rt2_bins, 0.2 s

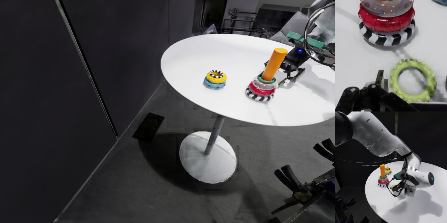R 585 -122 16, 1 77 -64, 100 -2 -1, 88. Camera 272 544 403, 63 -30 -72, -43 -90 0

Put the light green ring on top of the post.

0 128 128 128 129 127 129 0
